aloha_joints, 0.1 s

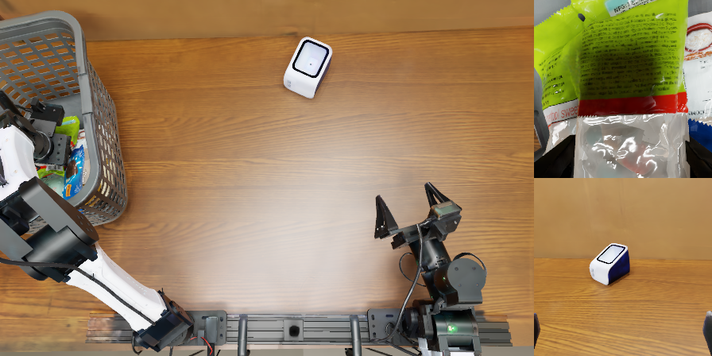R joints 0 2 -1 -1 -16 6, 240 -208 186, 96 27 -3, 26 -96 -10, 102. L joints 38 123 99 -46 -1 42, 389 558 84, 27 23 -94, -4 -97 -25, 60. Camera 33 34 904, 33 3 -95, -1 -100 -3
[0.667, 2.140, 1.720, -0.795, -0.026, 0.737, 0.59, -0.005, 0.030, -0.019, -0.013, -0.278, 0.109, 0.99]

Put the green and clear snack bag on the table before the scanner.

[0.668, 2.136, 1.735, -0.809, -0.030, 0.739, 0.53, -0.005, 0.030, -0.019, -0.013, -0.278, 0.109, 0.99]
